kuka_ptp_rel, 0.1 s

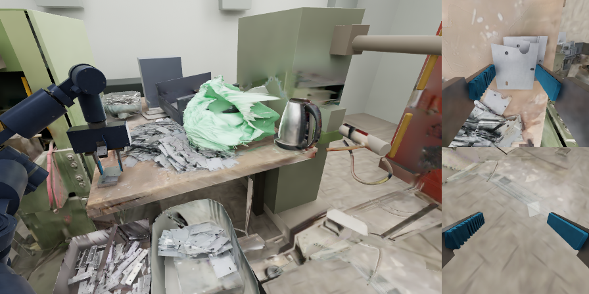R joints 123 -100 107 21 -57 -8 -142, 638 -430 -474, 74 -4 -68, -3 -100 2, 92. L joints -149 -22 123 -92 -78 117 115, 422 679 41, -1 0 -100, -77 64 0, 57. Torso joints 224. Base. Head 34 28. Camera 130 37 443, 73 49 -48, 55 -84 -1

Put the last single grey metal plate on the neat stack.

R: GRIP(90.8)
L: PTP_REL {A1 0.34, A2 0.58, A3 -0.10, A4 -0.52, A5 -0.15, A6 -0.09, A7 -0.44}
L: GRIP(50.0)
SET_base({forward 0.0, left 0.0, turn_left 0.06})
